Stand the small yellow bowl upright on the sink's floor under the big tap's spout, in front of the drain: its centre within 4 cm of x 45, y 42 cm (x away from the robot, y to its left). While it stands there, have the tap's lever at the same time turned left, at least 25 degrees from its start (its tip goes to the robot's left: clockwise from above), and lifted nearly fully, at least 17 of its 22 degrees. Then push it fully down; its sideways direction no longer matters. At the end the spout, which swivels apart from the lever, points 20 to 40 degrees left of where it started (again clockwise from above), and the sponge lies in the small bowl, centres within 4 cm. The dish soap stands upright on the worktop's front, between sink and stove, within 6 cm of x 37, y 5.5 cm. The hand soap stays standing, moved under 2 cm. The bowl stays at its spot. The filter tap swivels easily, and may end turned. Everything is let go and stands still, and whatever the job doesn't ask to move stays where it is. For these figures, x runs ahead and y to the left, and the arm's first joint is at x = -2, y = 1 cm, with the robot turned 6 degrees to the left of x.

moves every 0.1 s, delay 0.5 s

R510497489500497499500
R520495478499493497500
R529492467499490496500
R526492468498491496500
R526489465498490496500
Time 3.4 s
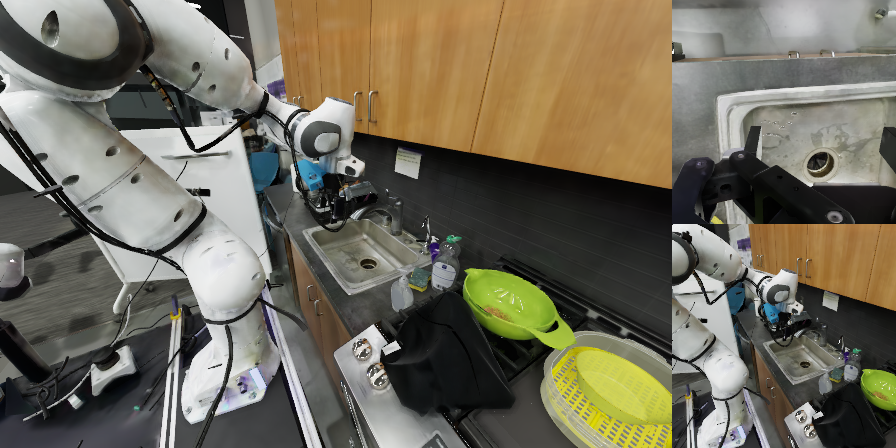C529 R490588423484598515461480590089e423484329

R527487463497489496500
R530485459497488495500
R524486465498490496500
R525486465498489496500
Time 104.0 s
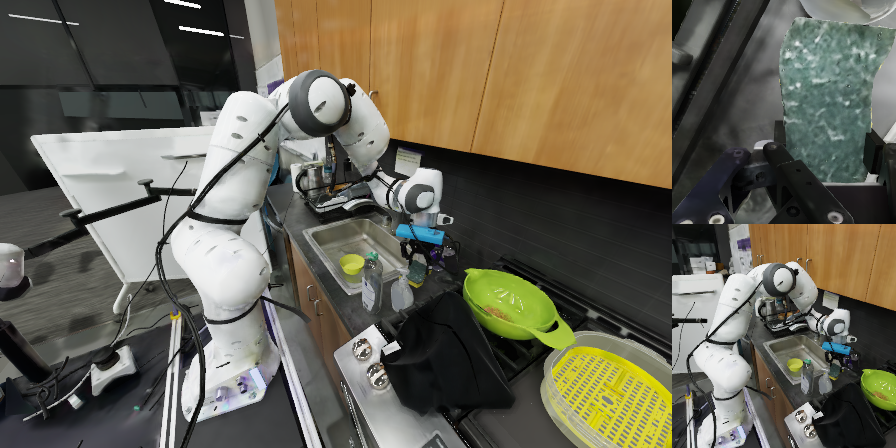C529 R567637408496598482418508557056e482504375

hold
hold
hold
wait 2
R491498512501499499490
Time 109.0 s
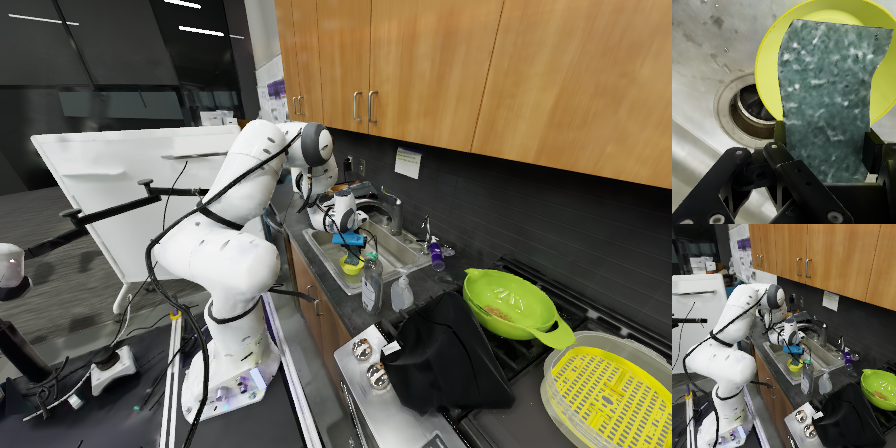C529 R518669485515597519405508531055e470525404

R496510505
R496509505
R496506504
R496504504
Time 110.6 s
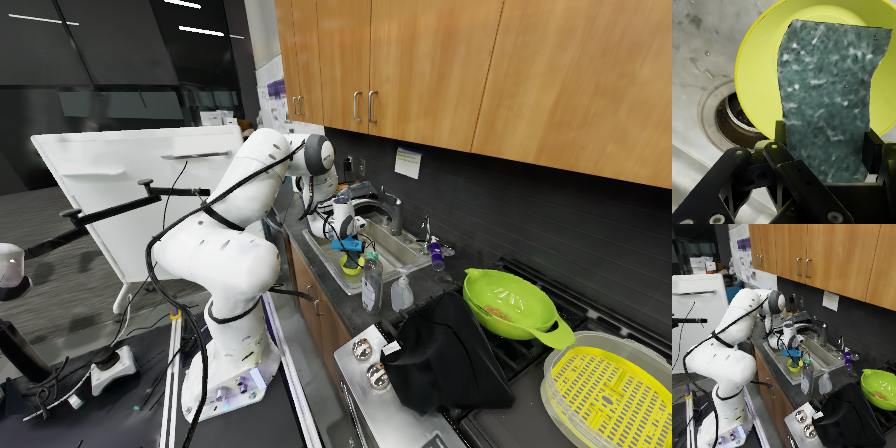C529 R516676488515597521406508532055e470532407

hold
hold
hold
hold
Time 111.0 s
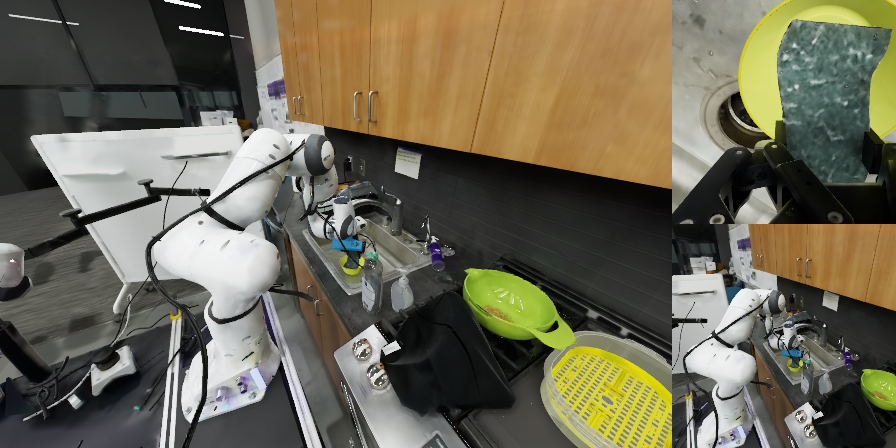C529 R517676487516597520406509532055e470532407

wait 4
R500499499500500500520
R500499499500500500520
R500499499500500500520
R500499500500500500513
hold
hold
hold
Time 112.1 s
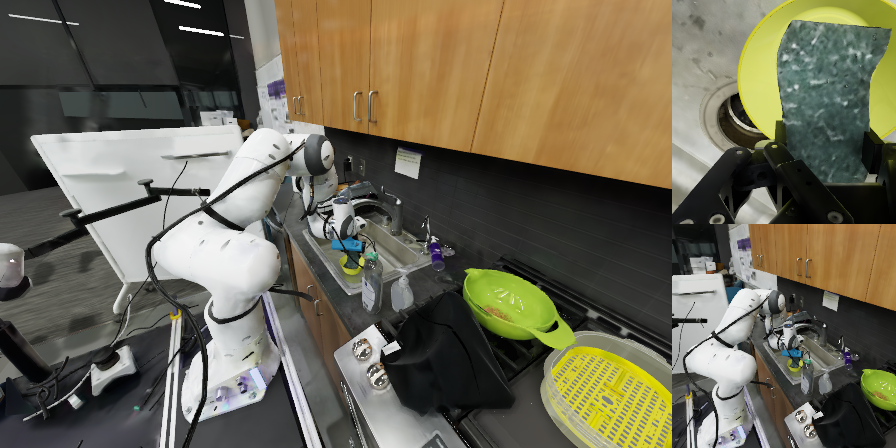C529 R517677487516597520406509532058e470532407

hold
hold
hold
hold
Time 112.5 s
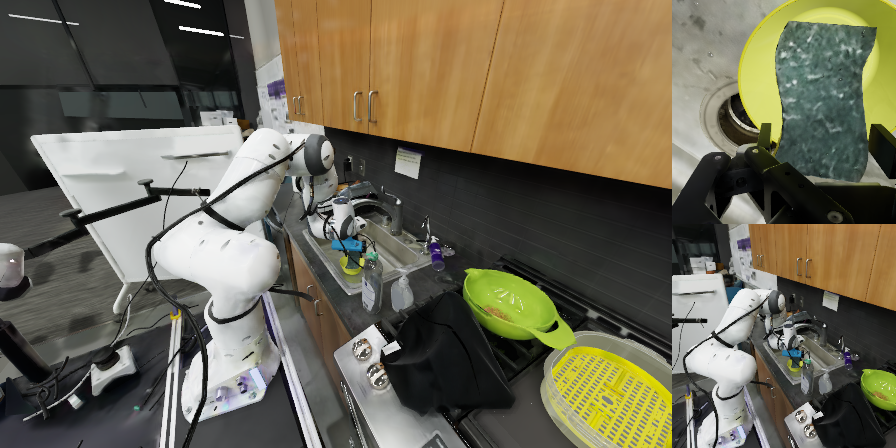C529 R517676487516597520406509532075e470531407

hold
R497487496
R495474493
R494458491500500500514
R493447489500500500514
R492437486499500500512
R491432484
R491429480497501502500
R491428477497502503500
R492428471497504505500
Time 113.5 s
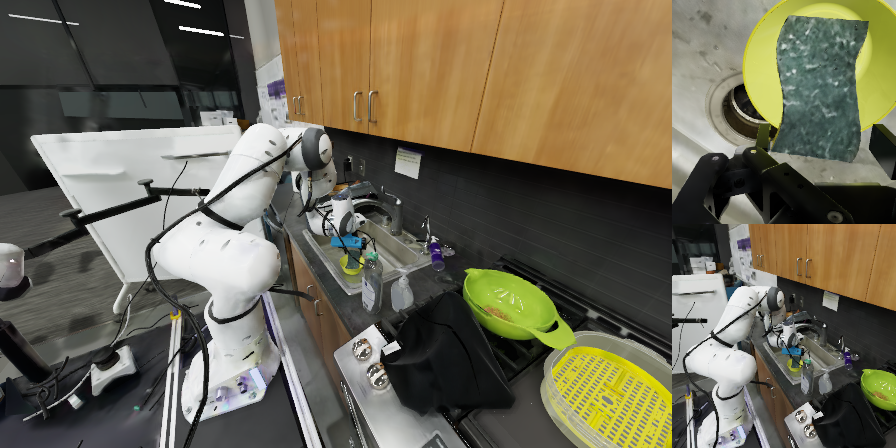C529 R516670487517596522406509532082e469526404

R493428466498506507500
R493428462498508509500
R493428461499510510500
R491449472500507509500
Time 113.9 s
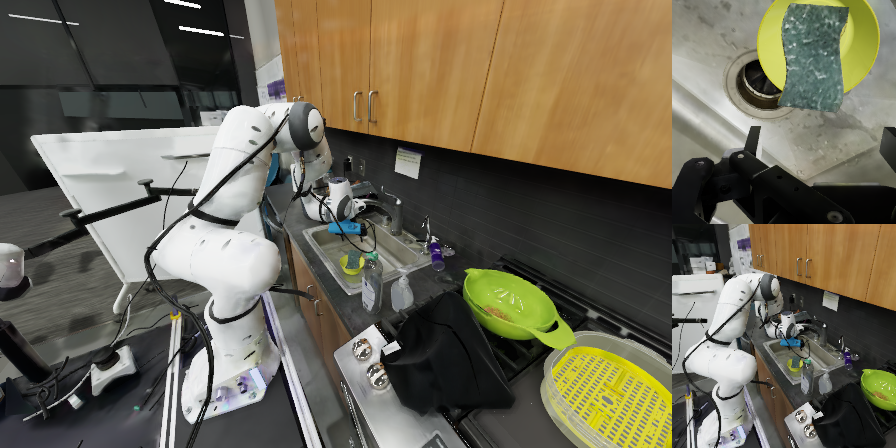C529 R515650485517596522406509532089e465512396

R490470484500504506500
R490490493500501505500
R491501500500500504500
R494504503500500504500
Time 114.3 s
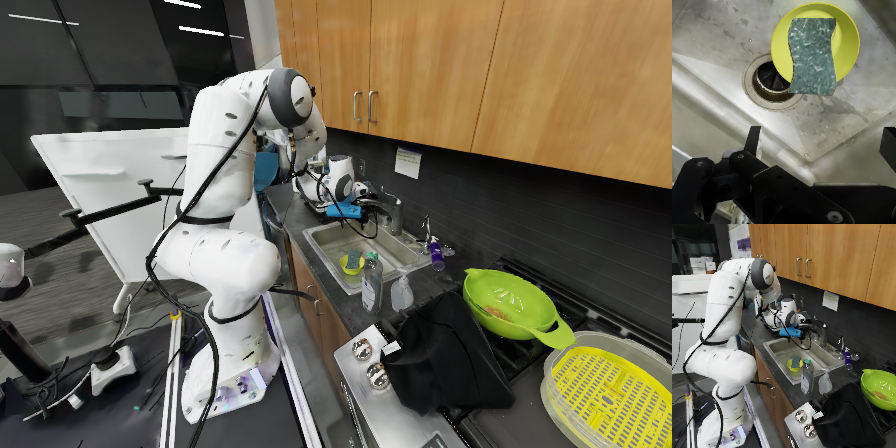C529 R515629477514597520408506538089e461499383

R496502505500500503500
R499500505
R501500505
R502499505
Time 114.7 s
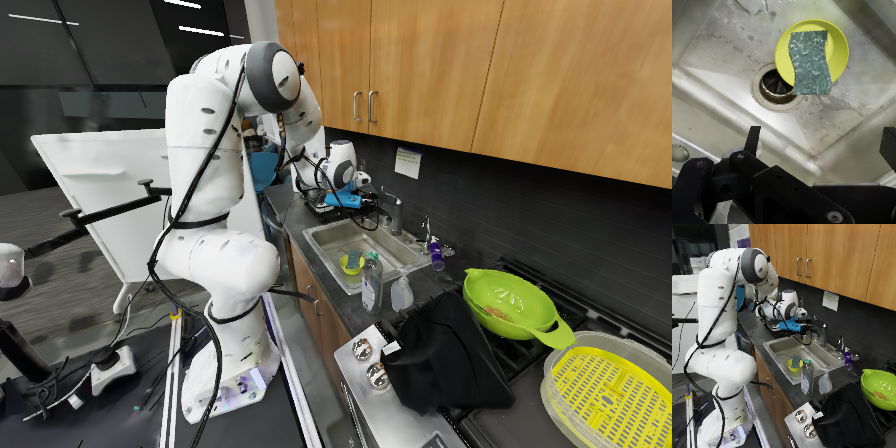C529 R514618470512597519410503542089e457492373

R503499505
R503500504
R502502503
R501503502
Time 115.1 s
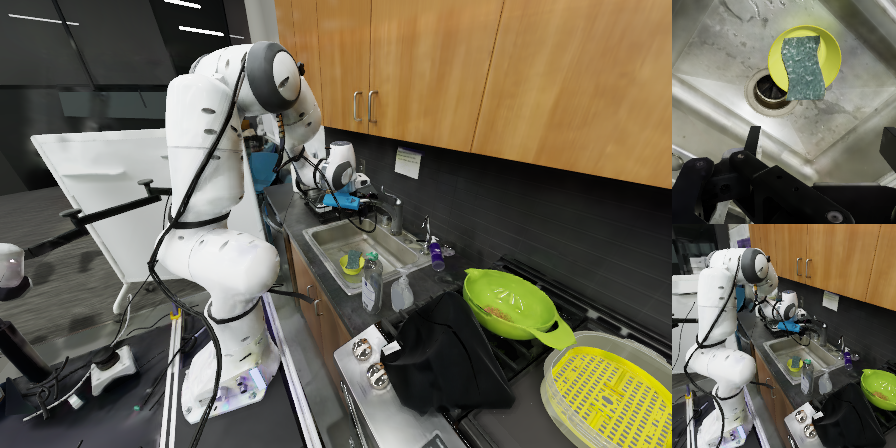C529 R512619470510598519410500544089e458492373

R500502501
hold
hold
hold
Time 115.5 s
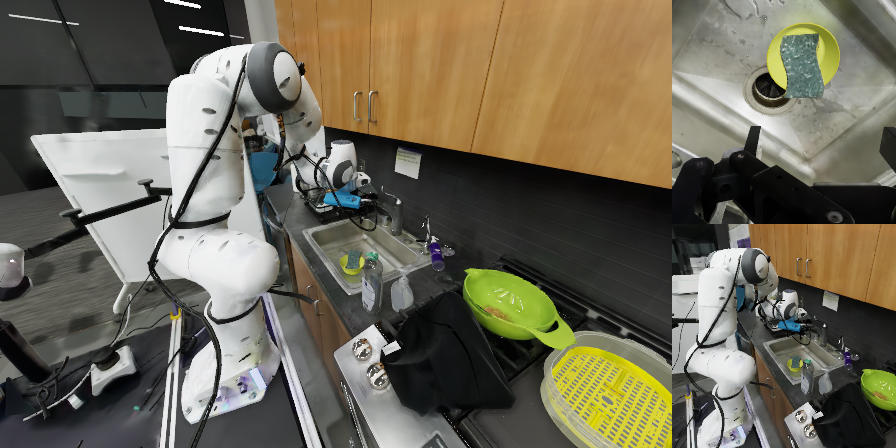C529 R513618471509598519410500543089e458492373

hold
hold
hold
hold
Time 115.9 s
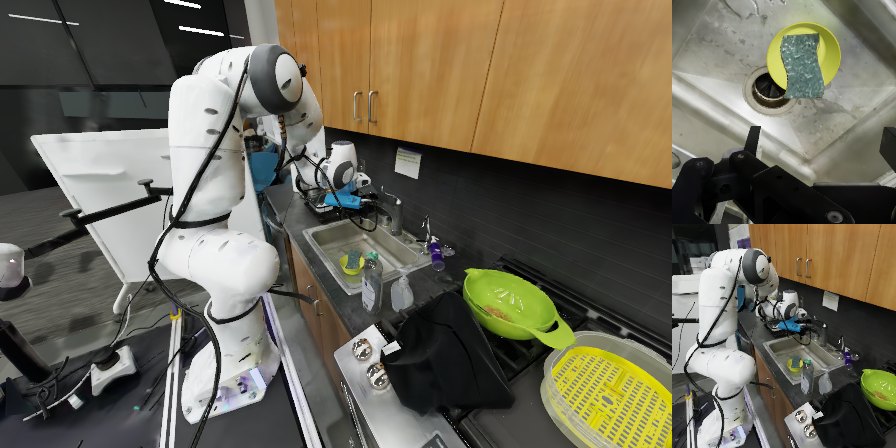C529 R513619471509598519409500542089e458492374

hold
hold
hold
hold
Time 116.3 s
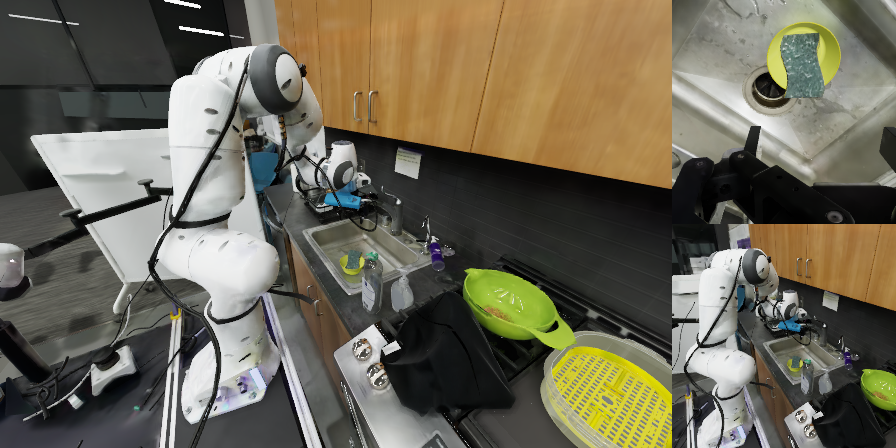C529 R513619471509598519409500542089e458492374

hold
hold
hold
hold
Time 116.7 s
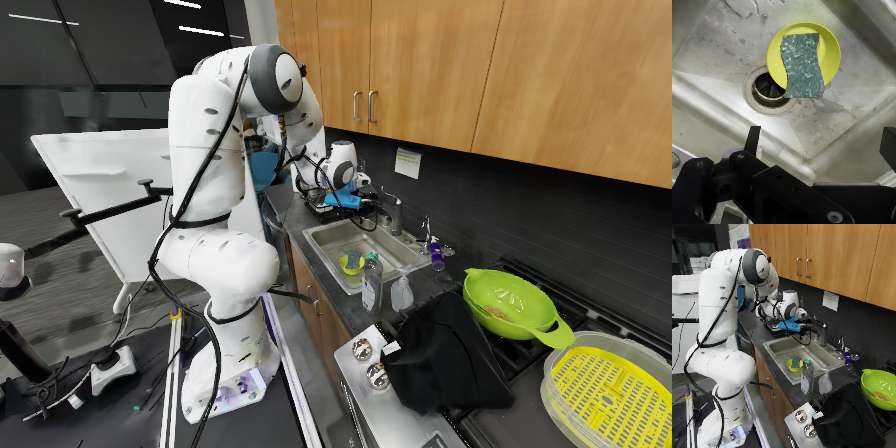C529 R513619471509598519409500542089e458492374

done
